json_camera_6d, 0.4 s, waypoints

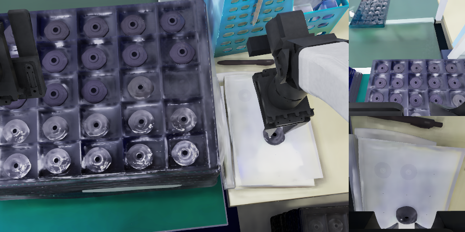R 192 28 804, -1 26 96, 98 -16 5, 27. L -217 -62 556, -9 -54 83, 99 -9 5, 73. Camera 848, 0 -29 -96
{"right": {"position": [0.192, 0.028, 0.804], "rotation": [-0.173, -0.951, 0.258, 0.985, -0.165, 0.051], "gripper": 0.027}, "left": {"position": [-0.217, -0.062, 0.556], "rotation": [-0.045, -0.834, -0.550, 0.995, -0.089, 0.054], "gripper": 0.073}}

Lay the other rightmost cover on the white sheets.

{"right": {"position": [0.173, -0.011, 0.684], "rotation": [-0.284, -0.934, 0.218, 0.959, -0.274, 0.076], "gripper": 0.026}, "left": {"position": [-0.217, -0.061, 0.556], "rotation": [-0.044, -0.834, -0.550, 0.995, -0.089, 0.054], "gripper": 0.073}}
